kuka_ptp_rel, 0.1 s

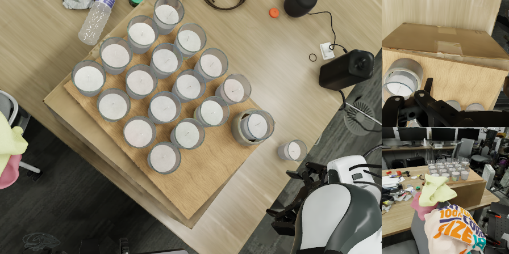R joints -24 -1 -22 -111 11 106 -106, 402 -358 424, 12 19 -97, -83 56 1, 80. Camera 447 12 1114, 12 -25 -96, -1 -97 26

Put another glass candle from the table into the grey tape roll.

PTP_REL {A1 -0.01, A2 0.03, A3 0.00, A4 0.05, A5 0.01, A6 -0.02, A7 0.00}
